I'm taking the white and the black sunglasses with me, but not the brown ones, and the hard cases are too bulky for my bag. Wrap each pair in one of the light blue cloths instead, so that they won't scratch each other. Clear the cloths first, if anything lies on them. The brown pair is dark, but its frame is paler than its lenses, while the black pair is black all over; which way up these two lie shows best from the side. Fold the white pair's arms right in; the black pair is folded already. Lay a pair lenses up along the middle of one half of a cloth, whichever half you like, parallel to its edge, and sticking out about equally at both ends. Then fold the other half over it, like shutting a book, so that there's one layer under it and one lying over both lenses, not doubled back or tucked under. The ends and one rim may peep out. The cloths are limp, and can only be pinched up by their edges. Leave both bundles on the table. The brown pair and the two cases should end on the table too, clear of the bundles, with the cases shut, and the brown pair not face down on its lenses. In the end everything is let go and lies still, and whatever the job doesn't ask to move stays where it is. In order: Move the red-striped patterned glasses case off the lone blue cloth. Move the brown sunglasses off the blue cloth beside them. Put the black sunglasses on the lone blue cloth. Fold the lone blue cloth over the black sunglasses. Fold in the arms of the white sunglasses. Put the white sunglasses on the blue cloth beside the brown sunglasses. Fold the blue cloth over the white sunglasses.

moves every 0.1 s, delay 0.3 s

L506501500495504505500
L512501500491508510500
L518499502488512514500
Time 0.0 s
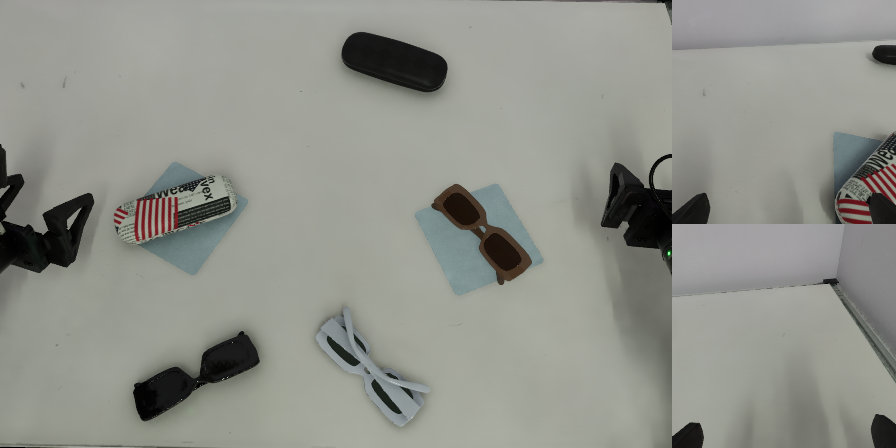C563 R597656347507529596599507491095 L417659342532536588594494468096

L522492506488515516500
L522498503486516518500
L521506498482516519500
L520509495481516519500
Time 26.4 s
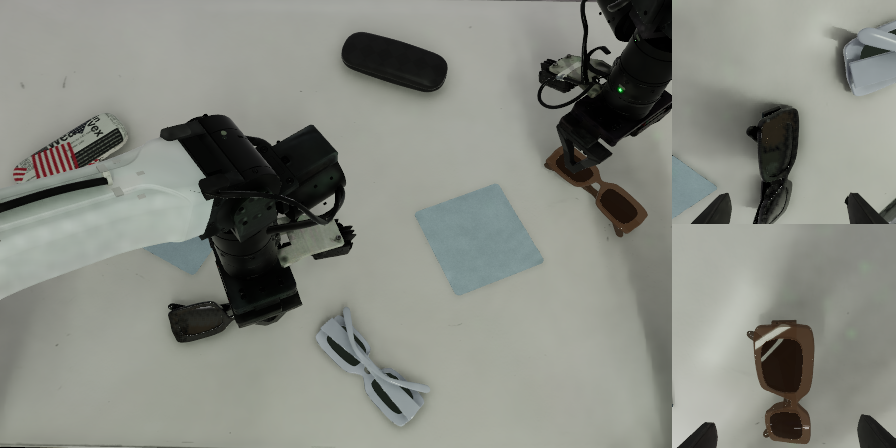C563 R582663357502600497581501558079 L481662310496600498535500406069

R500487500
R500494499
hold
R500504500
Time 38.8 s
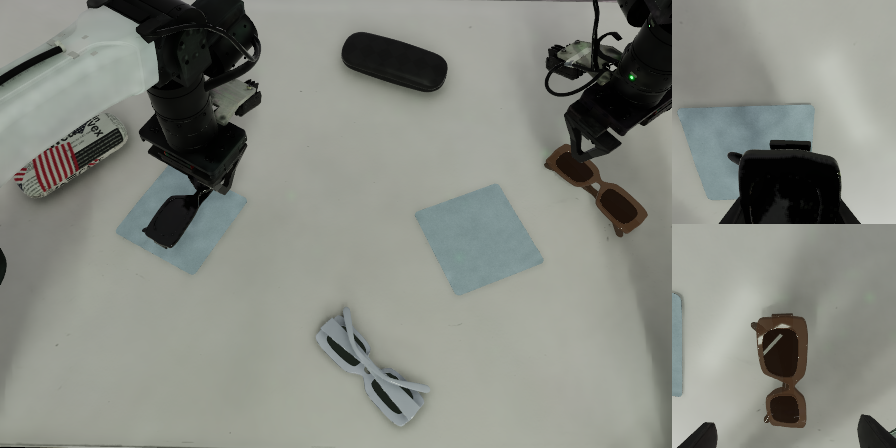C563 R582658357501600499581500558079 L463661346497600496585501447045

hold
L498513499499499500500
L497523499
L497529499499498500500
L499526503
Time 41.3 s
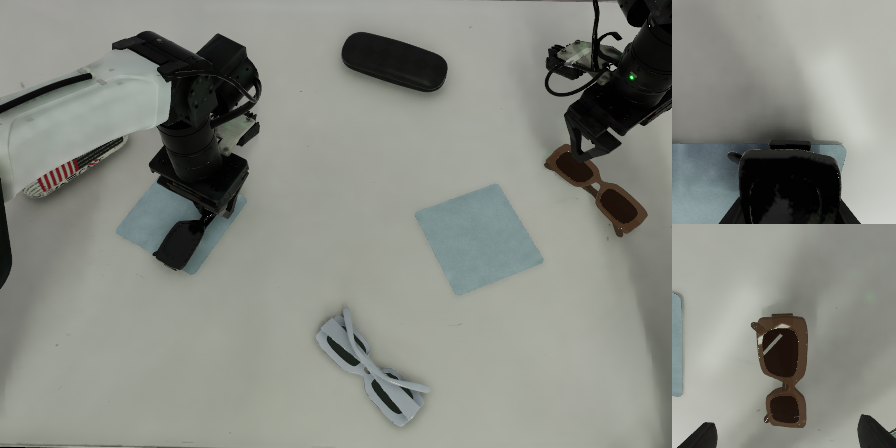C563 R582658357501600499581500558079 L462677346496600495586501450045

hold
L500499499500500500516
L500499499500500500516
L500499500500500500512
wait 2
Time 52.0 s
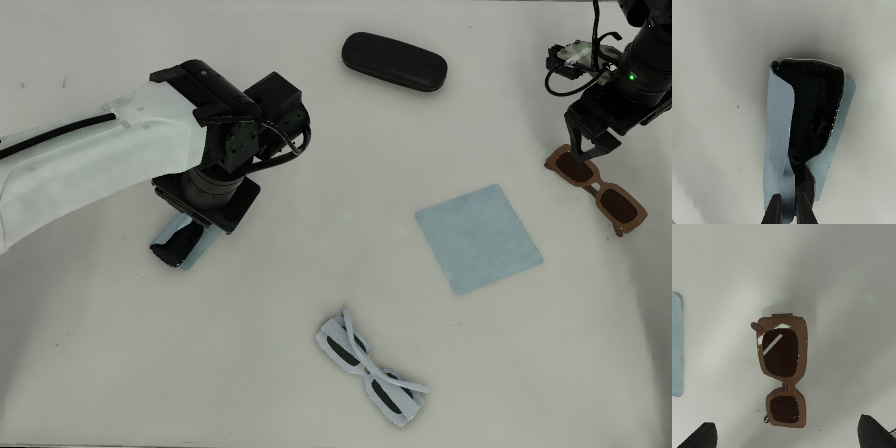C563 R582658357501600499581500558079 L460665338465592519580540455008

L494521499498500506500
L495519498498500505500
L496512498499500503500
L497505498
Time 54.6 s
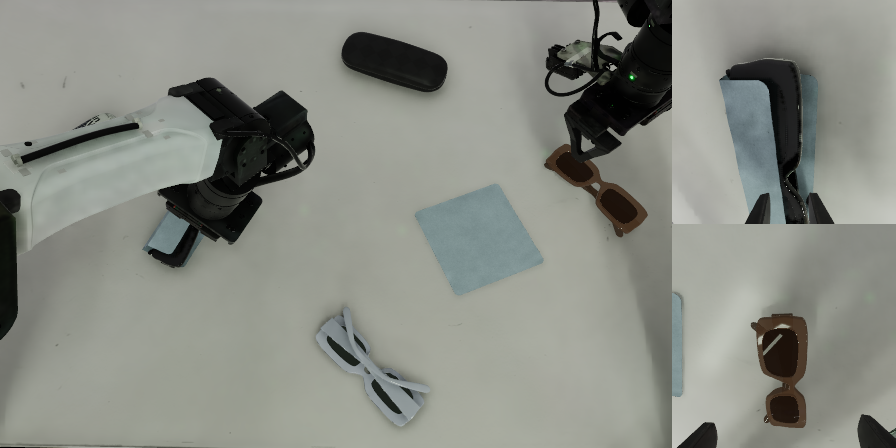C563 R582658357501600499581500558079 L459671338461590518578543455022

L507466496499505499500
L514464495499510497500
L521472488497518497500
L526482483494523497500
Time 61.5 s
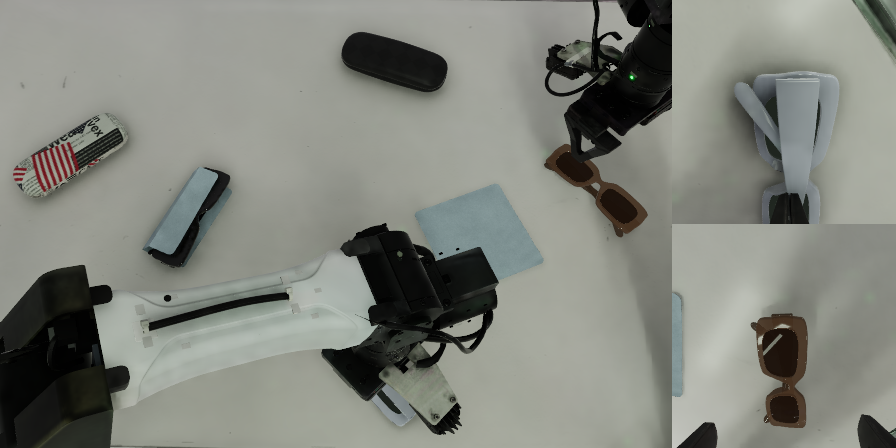C563 R582658357501600499581500558079 L511675291498600502426500433000

L498503500
L498503500
L498503500
L498503500
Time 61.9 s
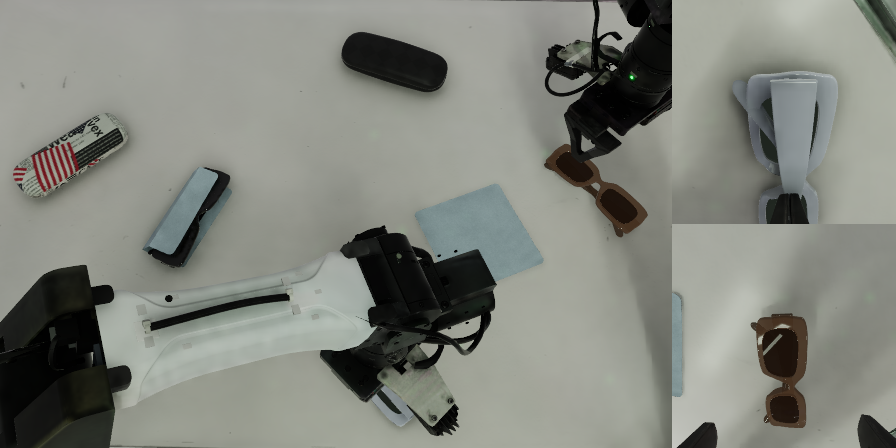C563 R582658357501600499581500558079 L511675291498600502426500433000

L498503500
L498503500
L498502500
L498502500
L498496500500500501514
L498489500500500501510
L494489504500500501527
L489490508499500502518
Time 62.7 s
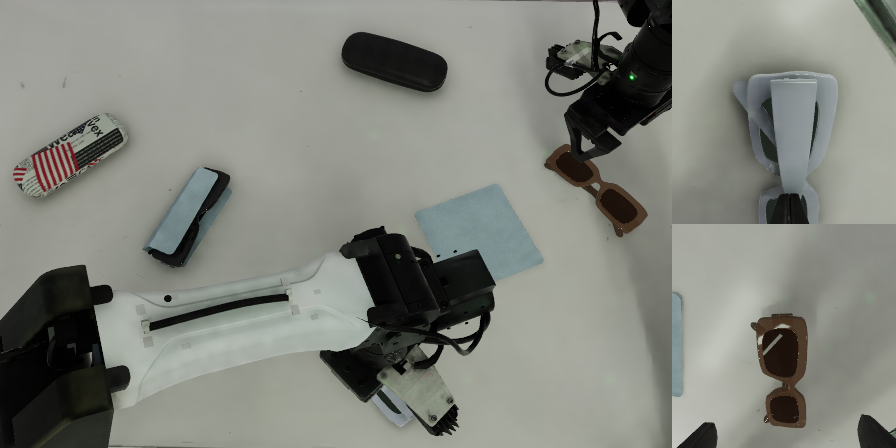C563 R582658357501600499581500558080 L512675291498600503426500433003

L486489512499499502533
L486488514500499501521
L486486519500499499533
L487483521501499498521
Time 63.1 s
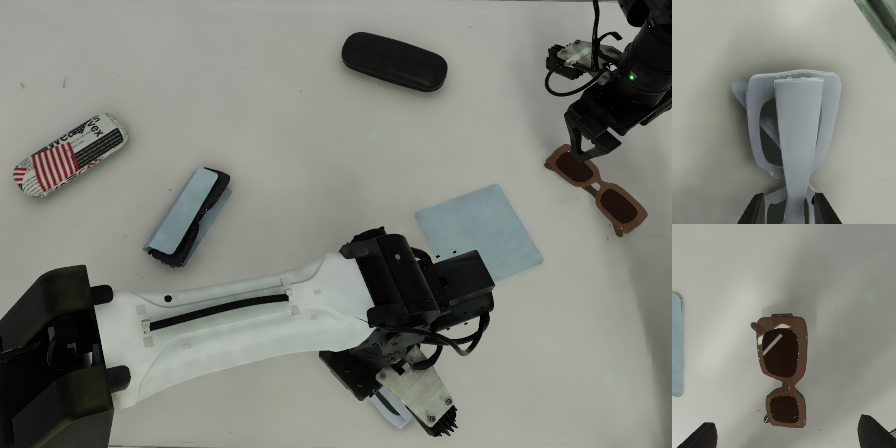C563 R582658357501600499581500558080 L510676291497600502425499434036

L494484517501499496513
L502484513502499494500
L505483510503500494500
L507486508503500494500
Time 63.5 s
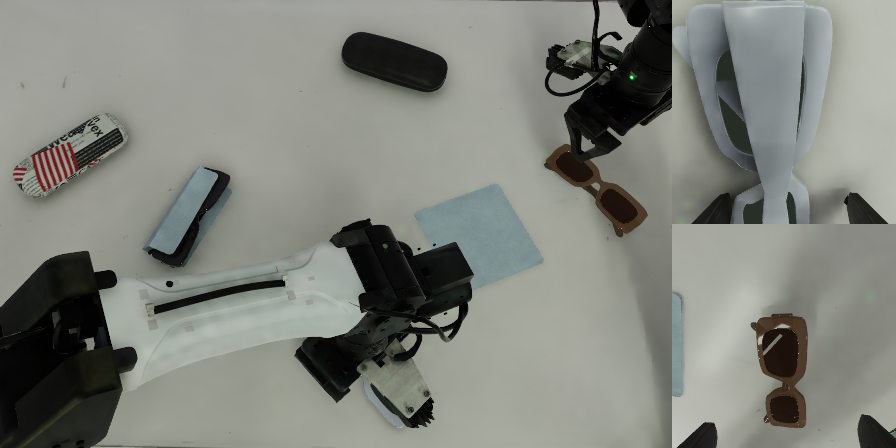C563 R582658357501600499581500558080 L504679294492600500426494433069

L506489508502499495500
L506492508502499495500
L506494508502499495500
L506497508502499495500
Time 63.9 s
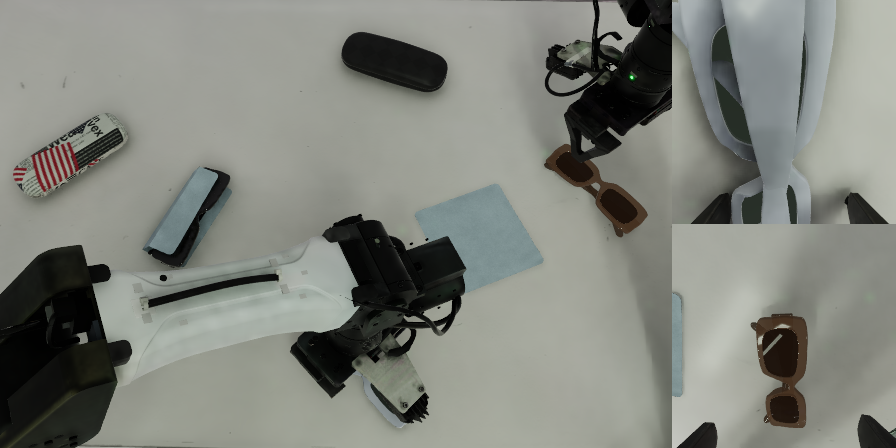C563 R582658357501600499581500558080 L504679294493600500426495433069

L506500508502499496500
L506500508502499496500
L506499508502499497500
L506499508502499497500
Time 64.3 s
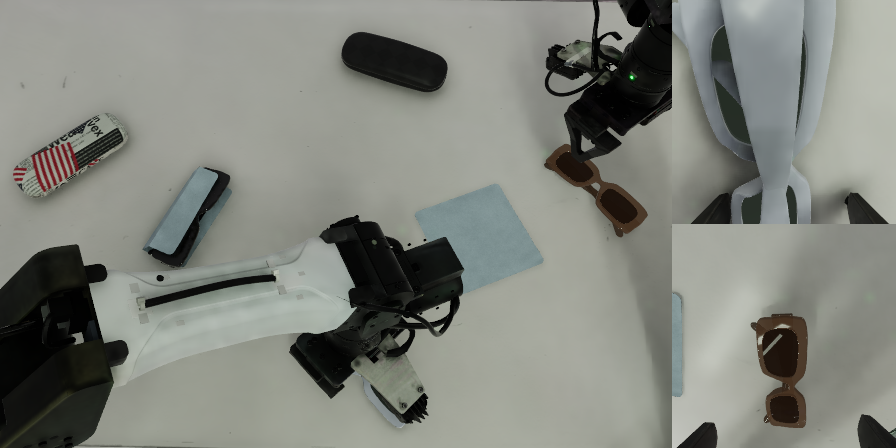C563 R582658357501600499581500558080 L504679294494600501426496433069

L506499508502499497500
L506499508502499497500
L506499508502499497500
L506499508502499497500
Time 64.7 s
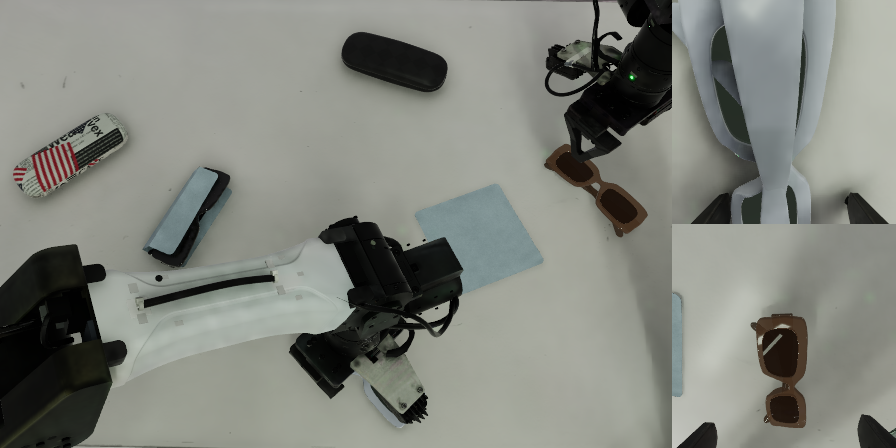C563 R582658357501600499581500558080 L504679294494600501426496433069

L506499507502499497500
L506499507501499497500
L503499506
L499498504
L498498502
L498498500
L499498499
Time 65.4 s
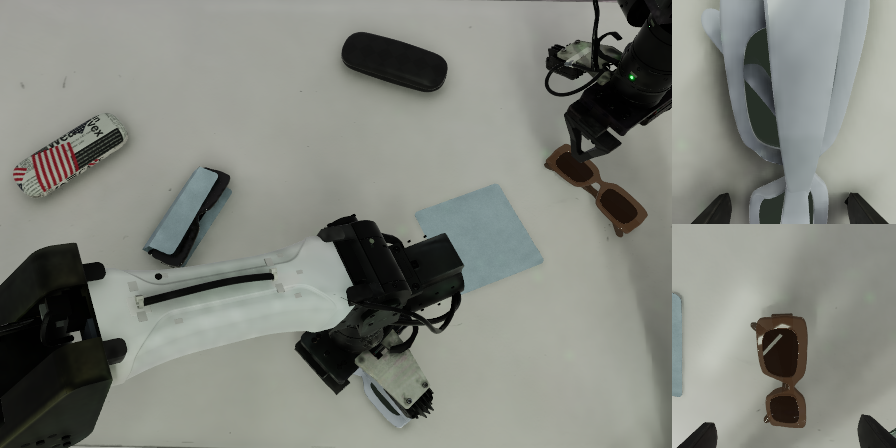C563 R582658357501600499581500558080 L506679296498600502426500433069

L500498499
L500498499
L500498499
L500498499
L500498499
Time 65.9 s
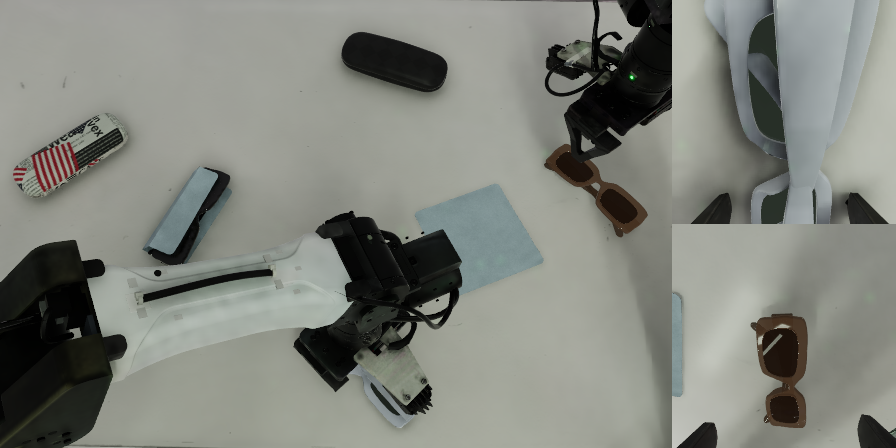C563 R582658357501600499581500558080 L506679297497600502426499433069

hold
hold
L502499500
L502499500
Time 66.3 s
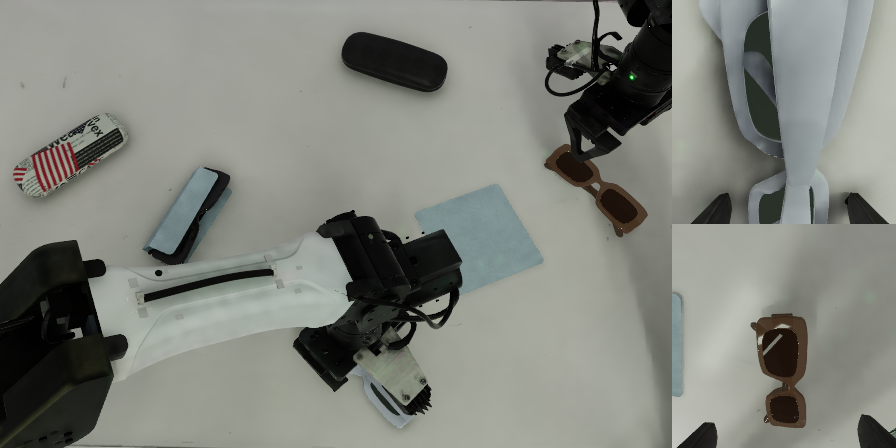C563 R582658357501600499581500558080 L505679297496600502426498433069

L502499500501500499495
L501499500501500499495
L501499500501500499492
L501499500500500499492
L501499500500500499492
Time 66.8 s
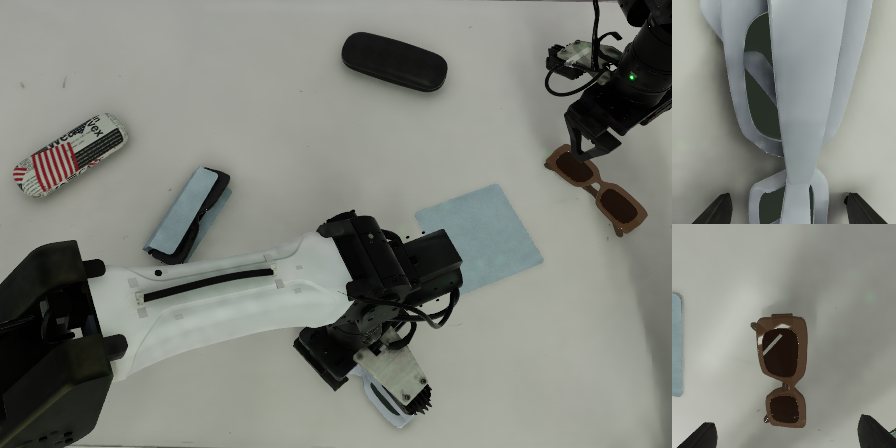C563 R582658357501600499581500558080 L505679297497600502426499433065

L500499499500500500492
L500499499500500500492
L500500499500500500492
L500499500500500500492
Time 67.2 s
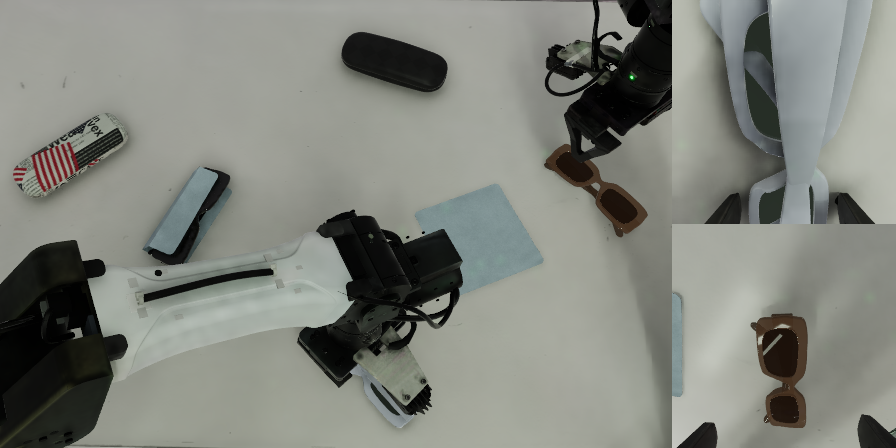C563 R582658357501600499581500558080 L505679297497600502426499433055

L500500500500500500492
L500499500500500500492
L500499500500500500495
L500500500500500500495
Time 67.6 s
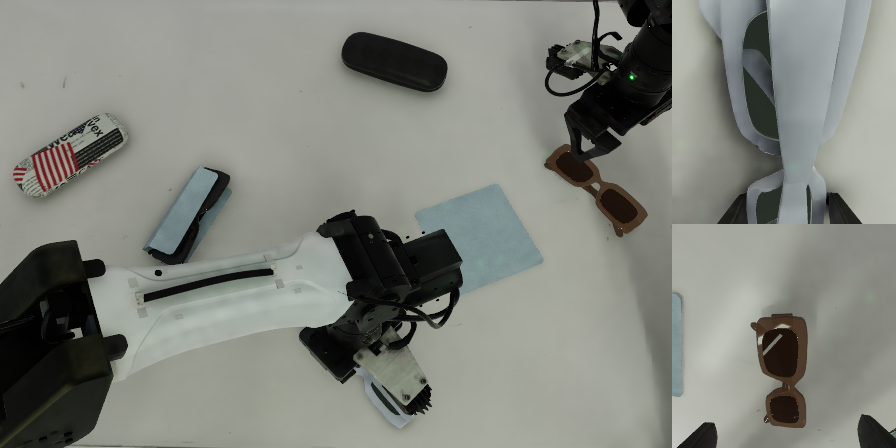C563 R582658357501600499581500558080 L505679297497600502426499433046

R493498497503498504500 L500485500500500500506
R485495494505496508500 L500470500
R479492490507494512500 L501455500
R472482491511491517500 L501449503499498494500
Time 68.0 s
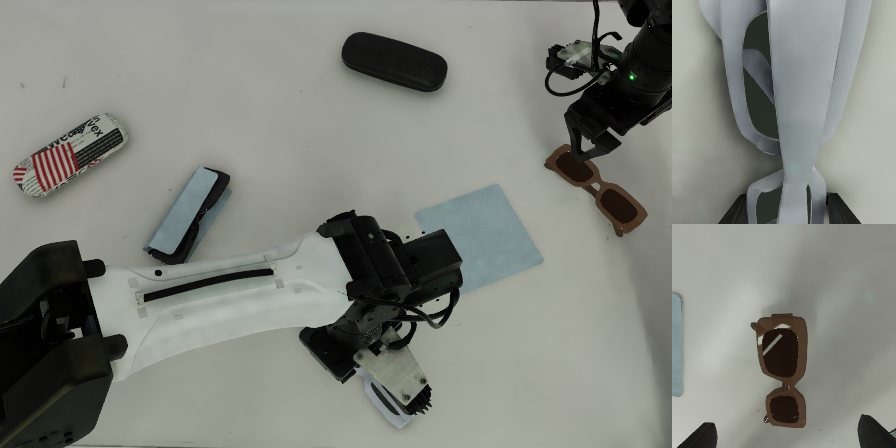C563 R582658357501600499581500558080 L505679297497600502426499433046

R464475493515489521500 L498450505497496491500
R459474493516487524500 L495459507493494485500
R455476493516486525500 L494467511491491481500
R452479492516485526500 L494478512489490478500
